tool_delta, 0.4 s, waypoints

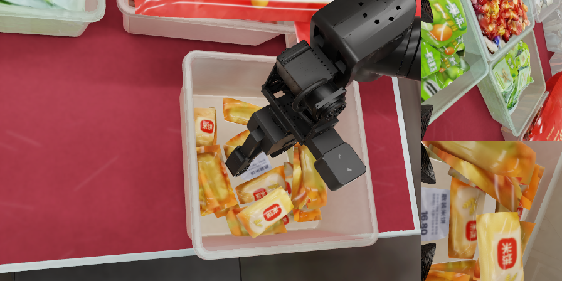R 317 687 124, 14 96 -26, -88 0 -47, 72. L -351 476 89, 38 57 73, 89 -1 -46, 92. Camera 699, 32 92 21, 95 -33 0

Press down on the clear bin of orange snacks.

R501502503500501500501
